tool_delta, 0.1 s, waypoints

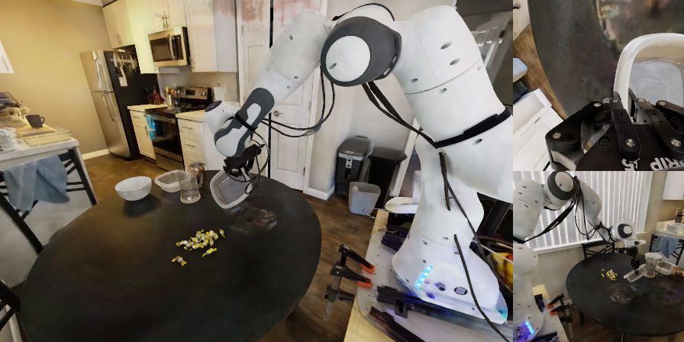R -52 398 830, 27 91 32, -86 38 -34, 13. Camera 564, -1 41 91, 100 1 0

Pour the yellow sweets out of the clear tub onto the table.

R495501529477517497488
